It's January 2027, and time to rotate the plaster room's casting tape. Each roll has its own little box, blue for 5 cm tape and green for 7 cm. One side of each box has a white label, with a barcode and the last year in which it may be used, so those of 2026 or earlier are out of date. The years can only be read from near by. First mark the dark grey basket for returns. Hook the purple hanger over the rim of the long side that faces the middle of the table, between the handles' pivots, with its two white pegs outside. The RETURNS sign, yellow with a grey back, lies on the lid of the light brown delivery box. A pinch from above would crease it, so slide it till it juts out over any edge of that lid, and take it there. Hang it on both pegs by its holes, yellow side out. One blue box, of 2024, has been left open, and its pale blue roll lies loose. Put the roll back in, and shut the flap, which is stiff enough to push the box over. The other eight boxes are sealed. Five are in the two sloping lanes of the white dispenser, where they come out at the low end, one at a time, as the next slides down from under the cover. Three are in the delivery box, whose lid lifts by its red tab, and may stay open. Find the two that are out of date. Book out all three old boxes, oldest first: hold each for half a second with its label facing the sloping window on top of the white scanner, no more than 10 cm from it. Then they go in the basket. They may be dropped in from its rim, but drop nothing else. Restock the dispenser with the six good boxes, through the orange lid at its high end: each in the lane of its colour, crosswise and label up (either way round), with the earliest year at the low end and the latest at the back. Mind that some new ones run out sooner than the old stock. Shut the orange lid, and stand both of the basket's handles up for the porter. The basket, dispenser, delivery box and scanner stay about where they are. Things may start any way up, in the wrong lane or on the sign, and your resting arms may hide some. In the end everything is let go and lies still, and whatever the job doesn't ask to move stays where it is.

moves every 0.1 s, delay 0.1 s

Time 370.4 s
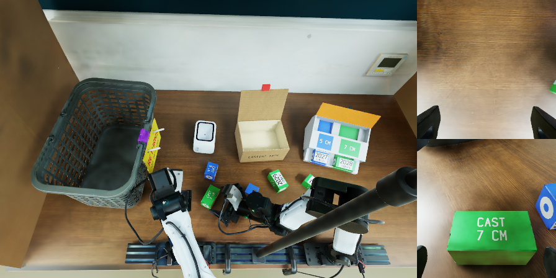C558 R517725323420544541546500589096 L480714320498591542600501502075

R506485499
R505494500
R506496500
R505496501
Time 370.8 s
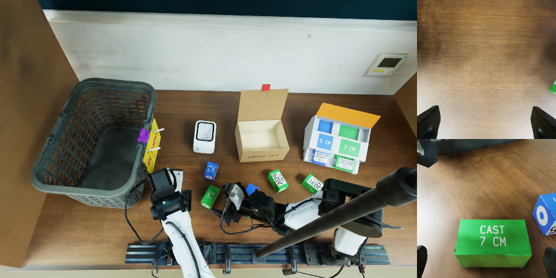C558 R518721323419543541546500589096 L480714320498591542600501502075

R505496501
R504495501
R503496501
R501498501
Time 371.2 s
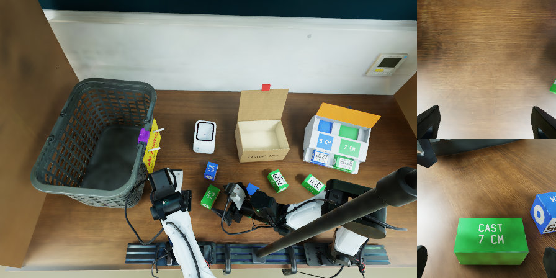C558 R519720322420543542546500589096 L480714320498591542600501502075

hold
hold
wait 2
R504494509496507500500
R507487519492513500500
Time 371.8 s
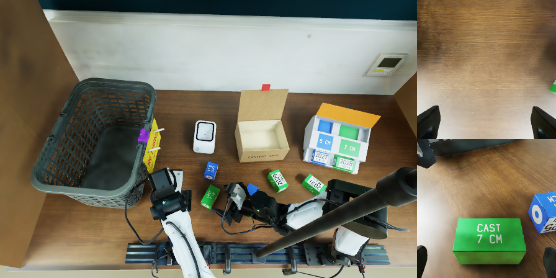C558 R519720323420542542547500588096 L480714320498591542600501502075

R507476527490519503500
R504467533489523507500
R507466535488526507500
R510469534487526507500
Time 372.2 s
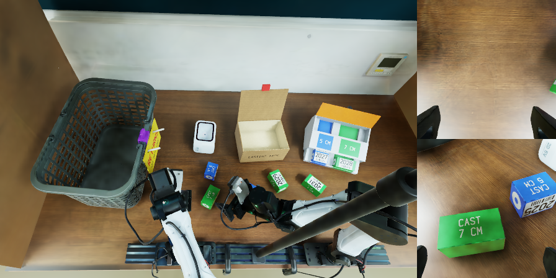C558 R523719326429552547558506581096 L480714320498591542600501502075

R511470533488527508500
R512471532488527508500
R514474529488527507500
R515474528488527507500
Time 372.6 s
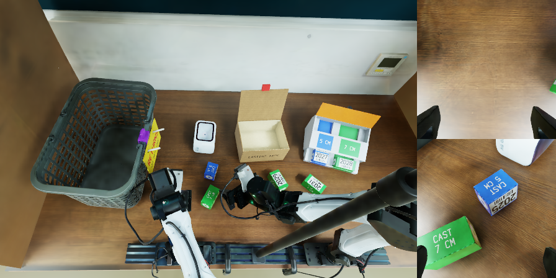C558 R529713333443561555577516562096 L480714320498591542600501502075

R516476527488527507500
R516477526489527508500
R516480524489527507500
R517482522489527507500
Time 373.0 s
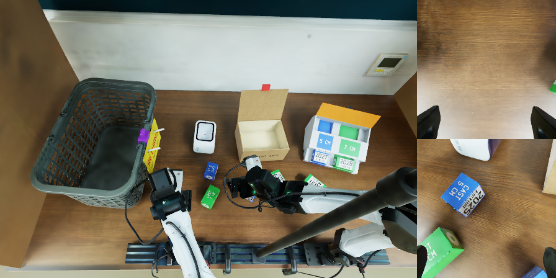C558 R537710338461571558591523534096 L480714320498591542600501502075

R517484521490527506500
R518486520490527506500
R518490519490527505500
R519493518490528504500
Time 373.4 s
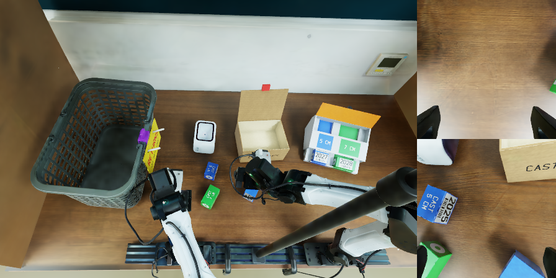C558 R545707341476579556597525507096 L480714320498591542600501502075

R519499517490528503500
R519504516489528502500
R519507515489527502500
R519507514490527502500
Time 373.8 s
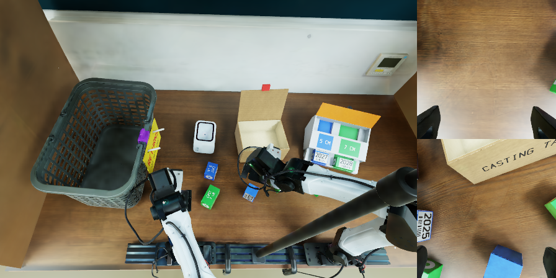C558 R552707343489586551595524481096 L480714320498591542600501502075

R519509511490527501500
R518511509489527501500
R518513509490527501500
R518514508490527502500
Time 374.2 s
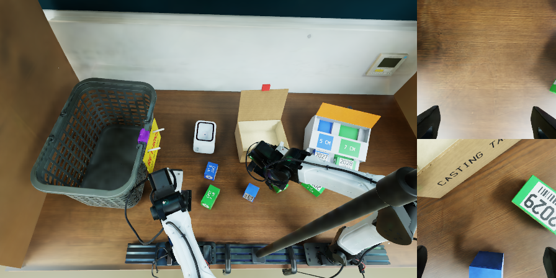C558 R561709344504591541587517454096 L480714320498591542600501502075

R519515506490528501500
R520516505490528501500
R518517504491526501500
R516515504492523501500
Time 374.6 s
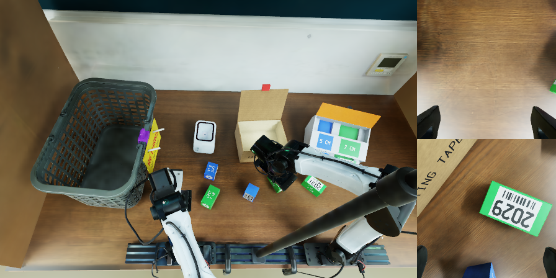C558 R570713344517595528569509428096 L480714320498591542600501502075

R512513503494520501500
R506510504496514502500
R504509504496512502500
R506509503496511501500
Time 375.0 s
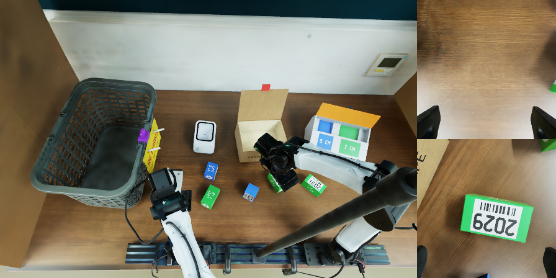C558 R575716344520596520556505417096 L480714320498591542600501502075

R507510502495510500500
R506510502496510500500
R506510502496509500500
R507511502495509499500
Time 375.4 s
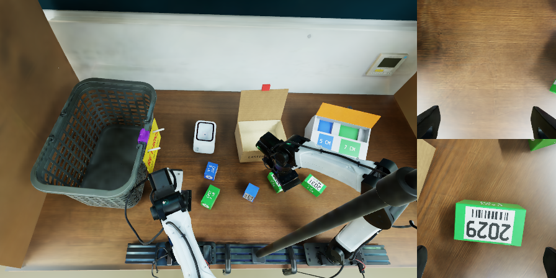C558 R577717344522596516548504412096 L480714320498591542600501502075

R507510501495508499500
R504509502496506500500
R501507503497504500500
R500506503497503500500
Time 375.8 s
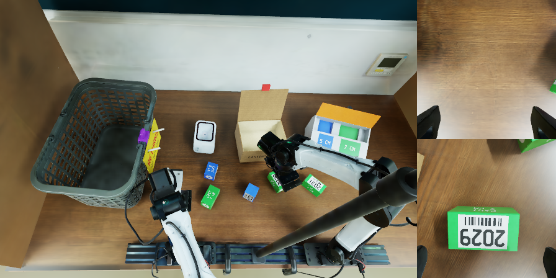C558 R579718343523597513543502410096 L480714320498591542600501502075

R500506503498502500500
R500506503498502500500
R500505503
R499502503
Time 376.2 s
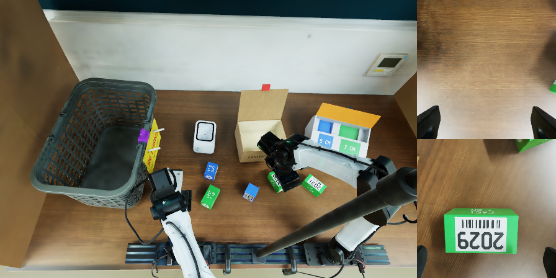C558 R579719343524597511542500409096 L480714320498591542600501502075

R498500503
R498499502
hold
hold
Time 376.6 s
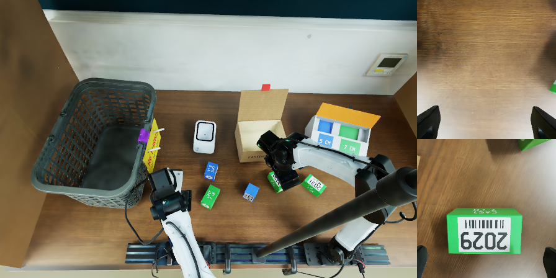C558 R579719344523597510541500409096 L480714320498591542600501502075

hold
R502507501
R504513503
R507518503
R511523499498499498500
R512525496497498498500
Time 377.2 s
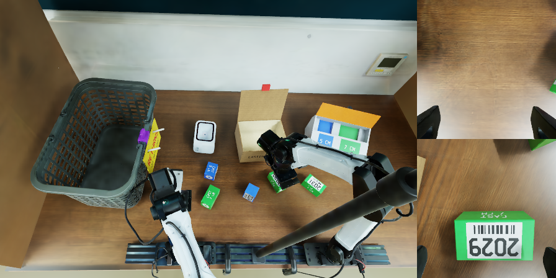C558 R579721346522597512540502408096 L480714320498591542600501502075

R511525495497497497500
R511524495497497497500
R511524494497497497500
R510518494497497498500
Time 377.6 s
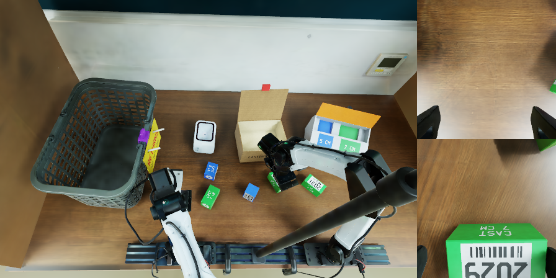C558 R581729348522597512538502408096 L480714320498591542600501502075

R508511493497496498500
R506506494498496498495
R505505493498497498495
R505505493498497498490
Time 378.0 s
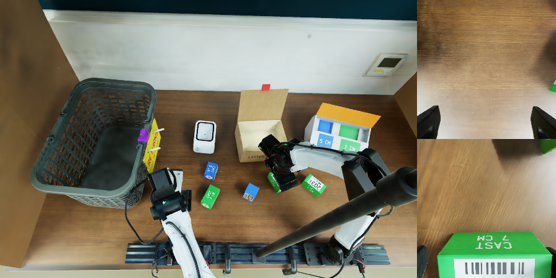C558 R582731348522597511539502408093 L480714320498591542600501502075

R505505493498497498490
R503504495499498499490
R502502498499498499490
R501500499500499499490
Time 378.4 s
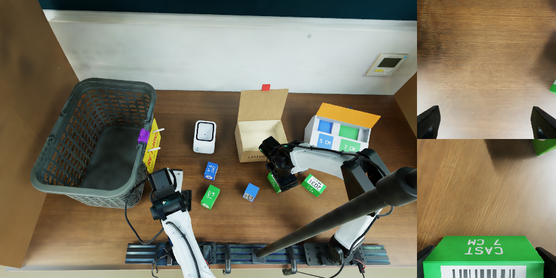C558 R583732346523597510540500409080 L480714320498591542600501502075

R501500499500499499490
R501500499500499499495
R501500499500499499495
R501490499500500499495
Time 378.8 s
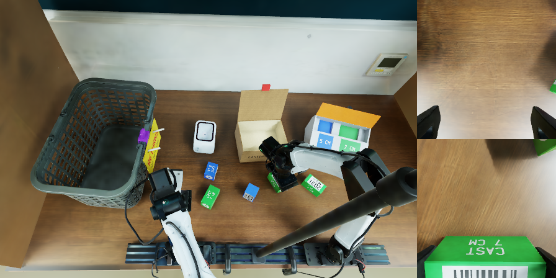C558 R583732346523597510541500409078 L480714320498591542600501502075

R501480499500500500505
R500470501
R495461507503500502500
R490465514507500505500
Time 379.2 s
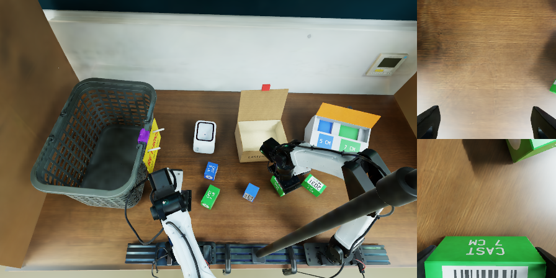C558 R585731342527596504541493409078 L480714320498591542600501502075

R489473515508501505500
R492482511506501504500
R493484510506501504500
R493484511506501504500
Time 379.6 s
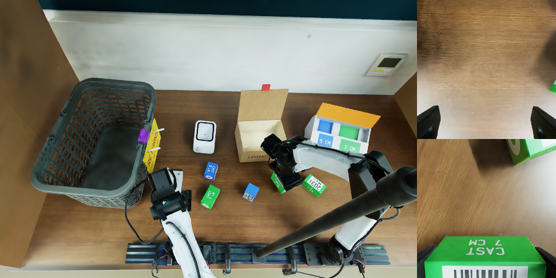C558 R585726343526596506542494409078 L480714320498591542600501502075

R492484510506501504500
R493486509505501503500
R496491506503501502500
R499496502
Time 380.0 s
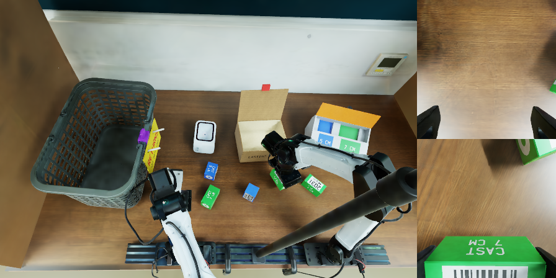C558 R583723346524597509542499409078 L480714320498591542600501502075

hold
hold
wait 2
R506494504501499499500
R511489507501497498500
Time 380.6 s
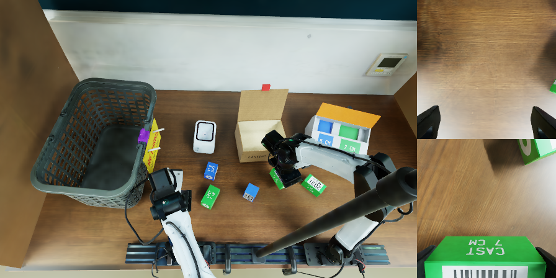C558 R583722346523597510542499409078 L480714320498591542600501502075

R522481514502493496500
R532475521502489495500
R542470527502484493500
R548467531502479493500
